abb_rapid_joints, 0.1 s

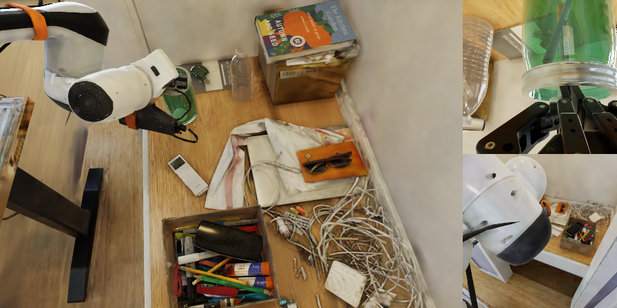R joints -60 47 69 -129 22 167 -97, 607 183 167, 28 72 -64, -94 34 -3, 8. Camera 720 -371 769, 3 46 -89, 100 -7 0
MoveAbsJ [-59.7,46.8,68.8,-129.2,21.6,166.6,-97.0], vmax, fine, tool0;
g_MoveTo 8.0;

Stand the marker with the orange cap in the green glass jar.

g_MoveTo 21.7;
